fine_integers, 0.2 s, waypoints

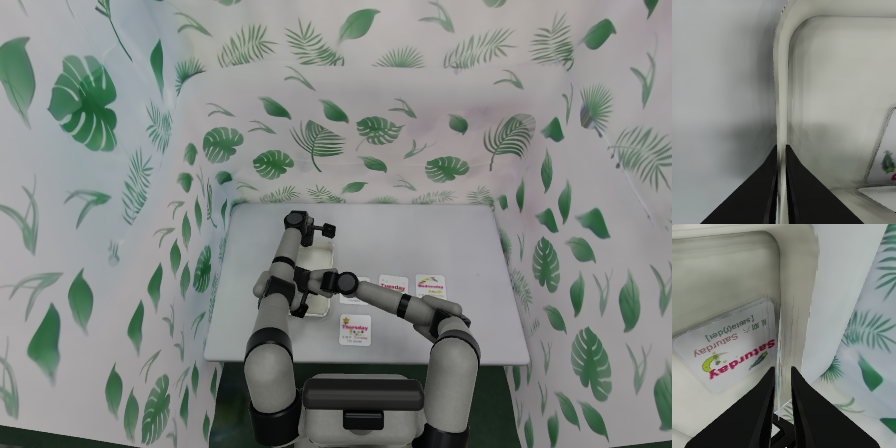R 425 192 82, 33 56 -76, 4 80 60, 13. L 592 165 31, -4 -1 -100, -100 6 4, 5. Camera -107 26 1242, 54 2 -84, 1 -100 -2
42489,19228,8200,2069,26819,8877,1322,59176,16549,3093,21224,-22644,-349,522

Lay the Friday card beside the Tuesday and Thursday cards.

42345,19449,7928,2210,26681,9603,0,58981,16651,2911,21196,-22665,-460,0
